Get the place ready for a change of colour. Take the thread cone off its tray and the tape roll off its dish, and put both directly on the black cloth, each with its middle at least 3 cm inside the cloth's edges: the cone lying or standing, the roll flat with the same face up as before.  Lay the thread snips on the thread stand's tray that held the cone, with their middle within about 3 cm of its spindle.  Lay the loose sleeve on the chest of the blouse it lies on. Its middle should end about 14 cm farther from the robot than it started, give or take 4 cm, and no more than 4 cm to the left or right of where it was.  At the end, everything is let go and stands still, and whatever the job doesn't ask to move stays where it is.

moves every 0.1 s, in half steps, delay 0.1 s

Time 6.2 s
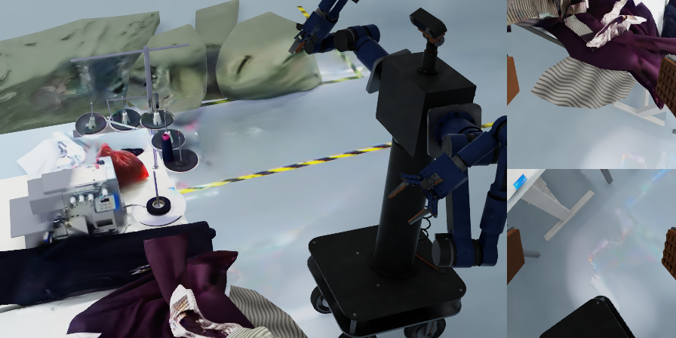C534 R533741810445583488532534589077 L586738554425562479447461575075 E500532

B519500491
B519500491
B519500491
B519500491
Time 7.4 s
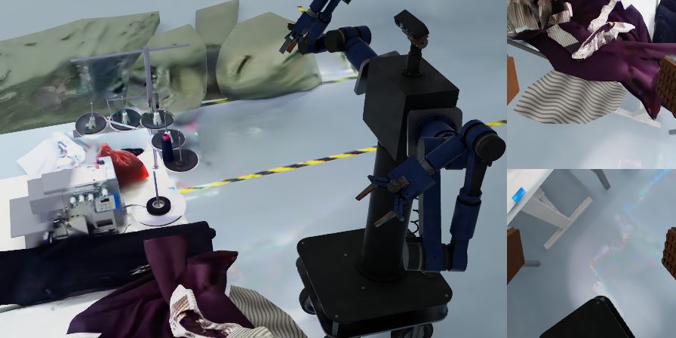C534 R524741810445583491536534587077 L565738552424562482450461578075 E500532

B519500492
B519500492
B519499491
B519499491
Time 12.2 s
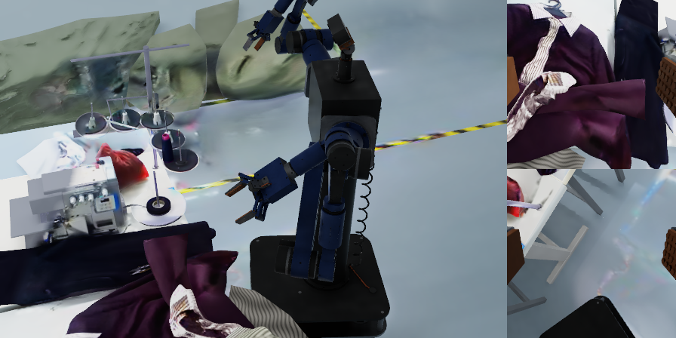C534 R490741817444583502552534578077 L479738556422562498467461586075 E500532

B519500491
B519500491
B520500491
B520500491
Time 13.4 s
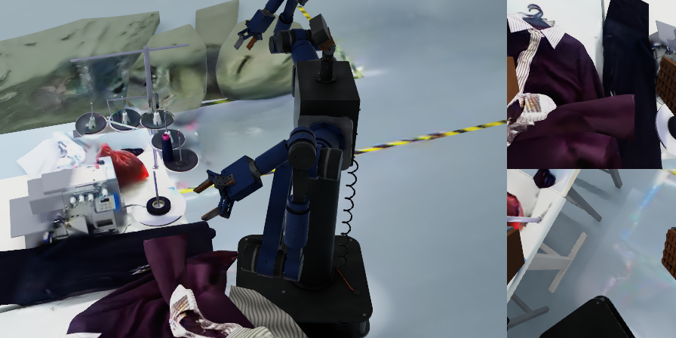C534 R482741820444583504556534576077 L459738559422562501471461587075 E500532

hold
hold
hold
hold
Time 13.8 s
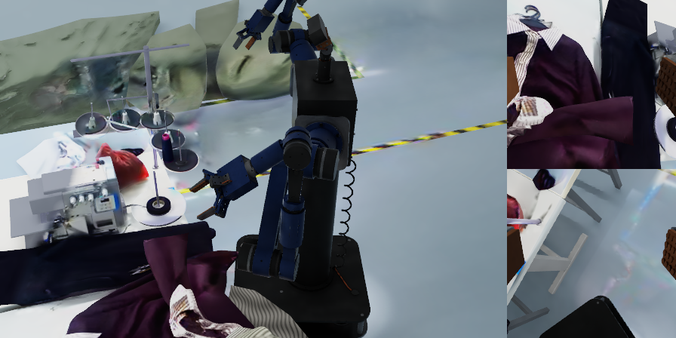C534 R481741820444583505556534576077 L457738560422562502471461588075 E500532

hold
L500506498504492498500
L502510498506486498500
L506520494512472494500
L506526492522456492500
L510538488524448488500
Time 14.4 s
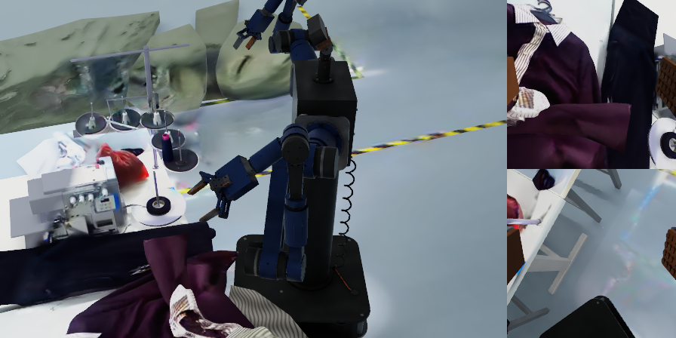C534 R481741820444583505556534576077 L457742559425565492451452573075 E500532

L512544486526440486500
L512548486526440484500
L514550484526440484500
L516556482526440486500
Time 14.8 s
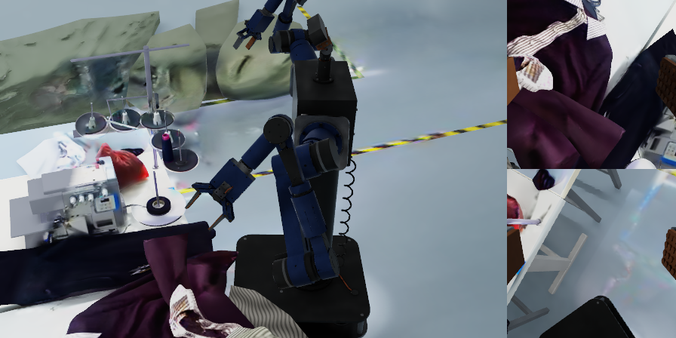C534 R481741820444583505556534576077 L459750557438575477423446535075 E500532

L516562484526442486500
L518568482528438484500
L520572480528440484500
L522580478528440484500
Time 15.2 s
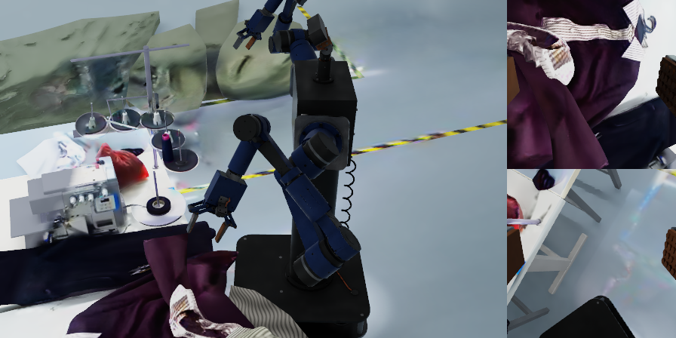C534 R481741820444583505556534575077 L463765553461587471414454477075 E500532

L522582478528438484500
L526590476530438484500
L528594476530438486500
L530600472528436484500
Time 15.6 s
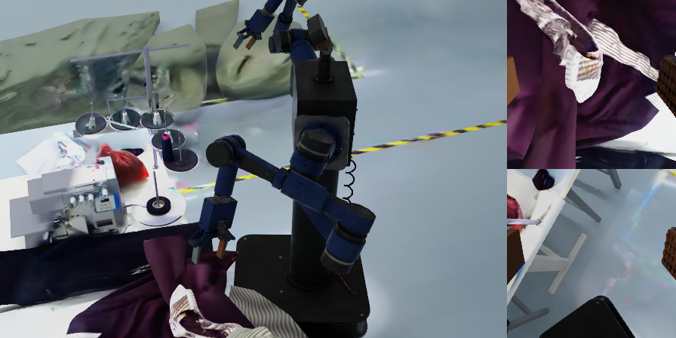C534 R481741820444583505556534575077 L466784549482596480434473430075 E500532

L530606470528438484500
L530598470526444486500
L530588472522450486500
L520560482516466492500
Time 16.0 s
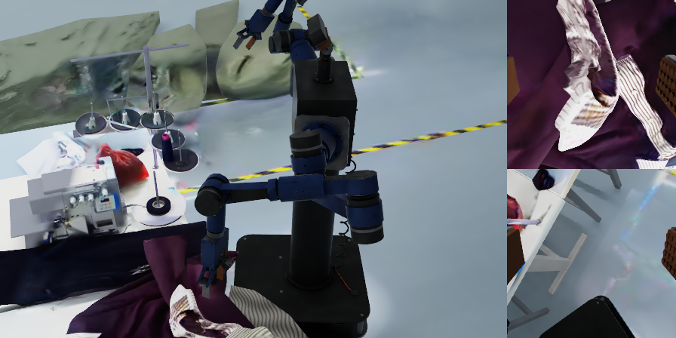C534 R481741820444583505556534575077 L470802544496600494465493407075 E500532

L518538488508480494500
L506516494504492496500
L504504498
hold
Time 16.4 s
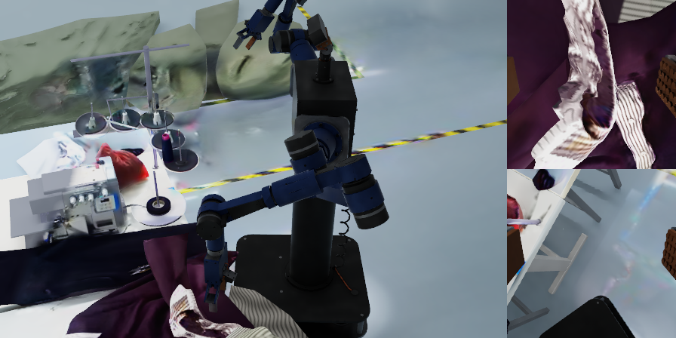C534 R481741820444583505556533575077 L472809542500600500477500403075 E500532

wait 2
L498512500500500502500
L498524500500500504500
L498550500498500506500
L496572502498500508500
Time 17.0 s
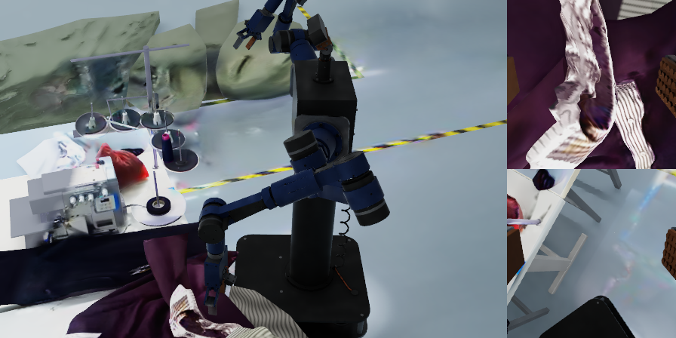C534 R481741820444583505556534575077 L471812542497600500477499403075 E500532

L498574502500500506500
L502572500500500502500
L502566502
L500558504500500502500
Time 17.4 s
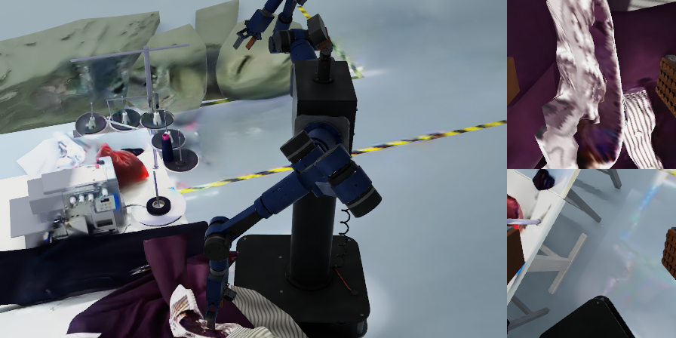C534 R481741820444583505556534576077 L470828542492600500477498403075 E500532

L500556502
L502556500
L502542502
L502532502
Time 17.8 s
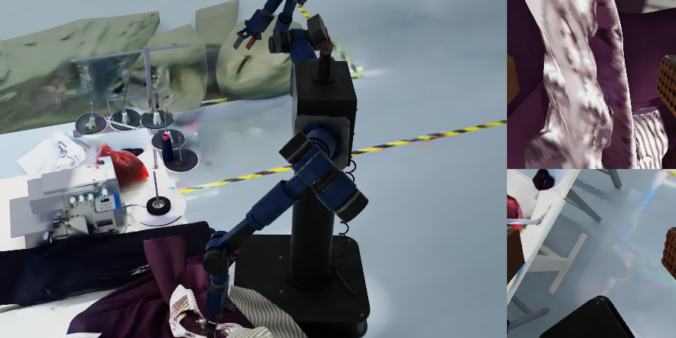C534 R481741820444583505556534576077 L469839542491600499478497403075 E500532

L500516500500500498460
L502504502500500498460
L500500500500500500460
L500500500500502500470
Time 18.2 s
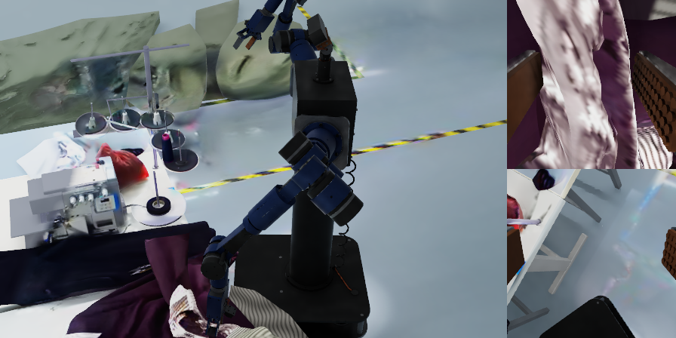C534 R481741820444583505556534576077 L470842542492600499478497402053 E500532

L500500500500502500470
L500500500500500500470
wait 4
L500488500
L500476500
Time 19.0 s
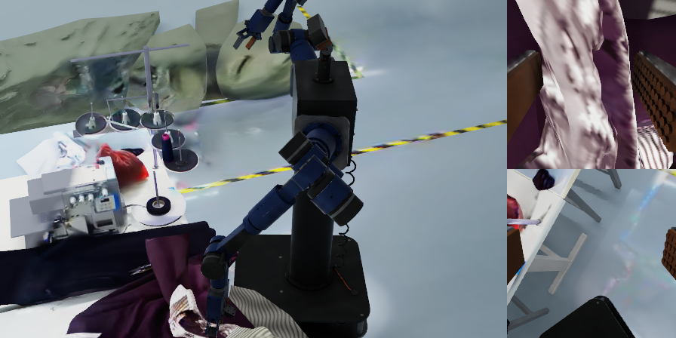C534 R481741820444583505556534576077 L470841542492600499478497403053 E500532

L490452496
L482430492500498500490
L456442481500492498490
L434460471500488498490
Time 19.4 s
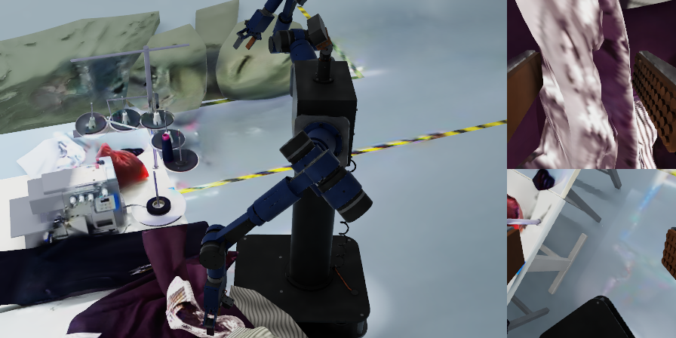C534 R481741820444583505556534576077 L467831540494600499479498402053 E500532

L407480461502486496490
L393496453502484494490
L409514461500486496490
L430526473502488496490
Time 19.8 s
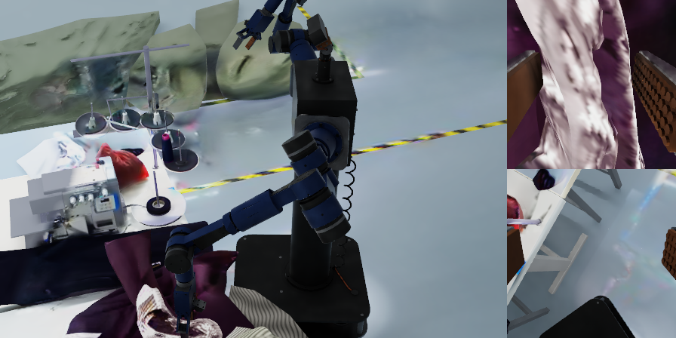C534 R481741820444583505556534576077 L449827531498600499490499401053 E500532

L458542485502492496490
L478554494
L494544498
L502534500
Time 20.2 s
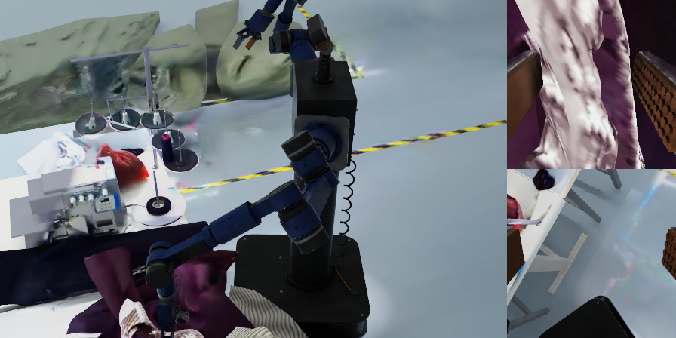C534 R481741820444583505556534575077 L440837528499600500494500400053 E500532

L502518500
L502504502
hold
hold
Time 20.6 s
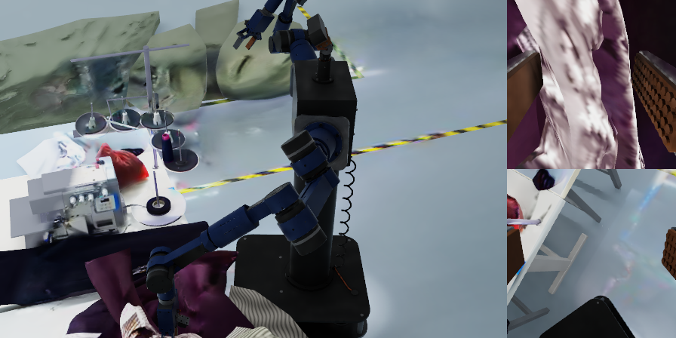C534 R481741820444583505556534575077 L440839528500600500494500400053 E500532

L500502500500500500523
L500500500500500500523
L500500500500500500520
L500500500500500500506
